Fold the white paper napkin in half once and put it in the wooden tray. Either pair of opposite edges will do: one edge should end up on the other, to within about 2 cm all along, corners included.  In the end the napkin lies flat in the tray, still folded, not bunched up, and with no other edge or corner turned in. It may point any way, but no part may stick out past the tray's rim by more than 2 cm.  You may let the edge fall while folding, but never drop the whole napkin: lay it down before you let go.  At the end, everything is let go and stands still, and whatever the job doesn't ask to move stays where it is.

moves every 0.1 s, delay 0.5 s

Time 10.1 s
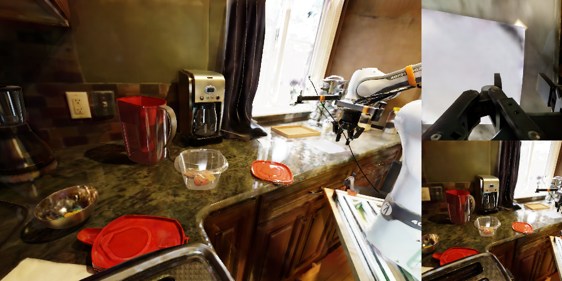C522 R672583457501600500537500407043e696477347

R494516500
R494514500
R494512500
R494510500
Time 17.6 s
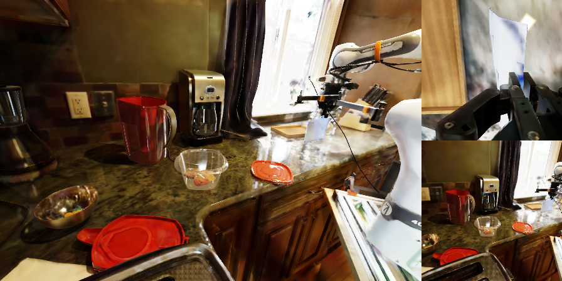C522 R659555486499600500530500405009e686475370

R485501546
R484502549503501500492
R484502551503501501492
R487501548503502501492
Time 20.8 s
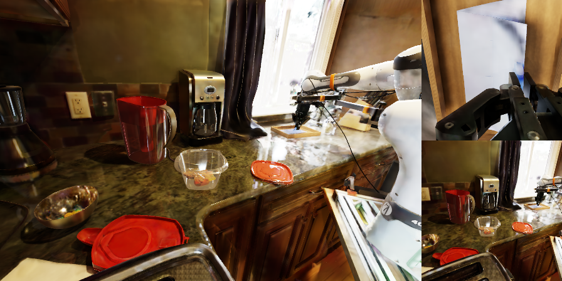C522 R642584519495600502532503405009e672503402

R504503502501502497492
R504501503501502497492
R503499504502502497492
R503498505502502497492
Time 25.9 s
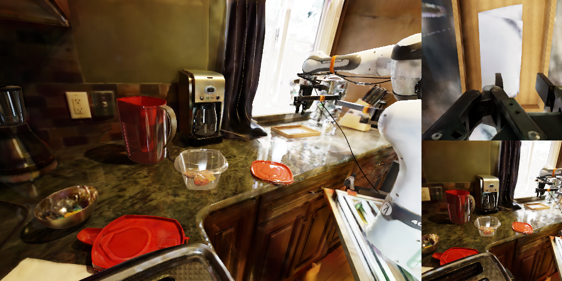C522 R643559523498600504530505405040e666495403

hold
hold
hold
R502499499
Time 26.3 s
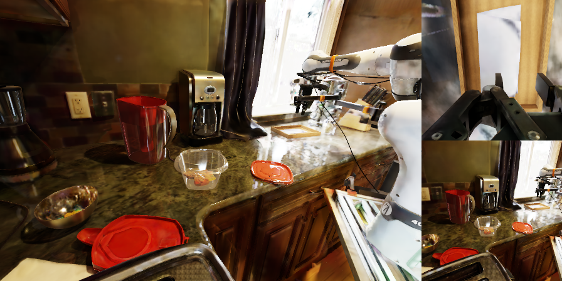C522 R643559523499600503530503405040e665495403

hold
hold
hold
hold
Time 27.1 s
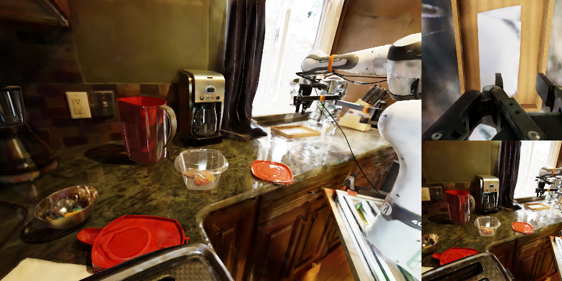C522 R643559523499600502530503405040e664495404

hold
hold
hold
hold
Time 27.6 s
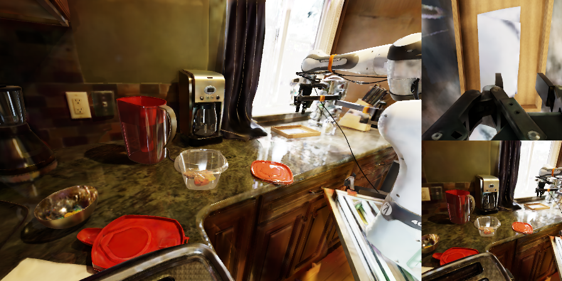C522 R643558523500600503530503405040e664495404

done
